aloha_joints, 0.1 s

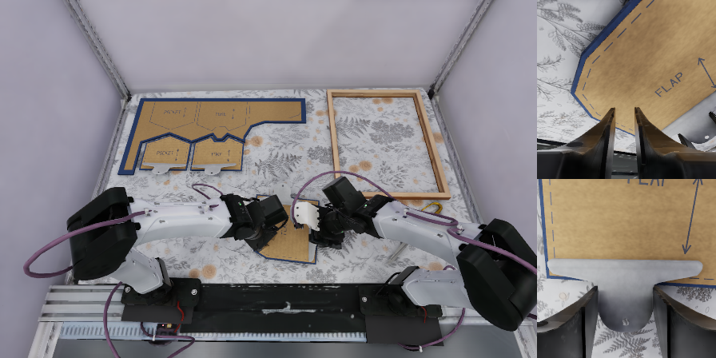R joints 40 75 32 -22 -23 -45, 164 -110 29, 3 54 -84, 100 0 4, 51. L joints -63 89 49 -37 -14 -107, 144 35 41, 30 -9 -95, 67 -69 28, 17. Camera -126 1 855, 49 4 -87, 4 -100 -2
[-1.105, 1.548, 0.853, -0.651, -0.245, -1.860, 0.19, 0.690, 1.314, 0.560, -0.387, -0.400, -0.794, 0.58]

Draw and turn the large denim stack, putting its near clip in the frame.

[-1.109, 1.564, 0.874, -0.652, -0.284, -1.874, 0.18, 0.687, 1.308, 0.558, -0.390, -0.447, -0.809, 0.11]
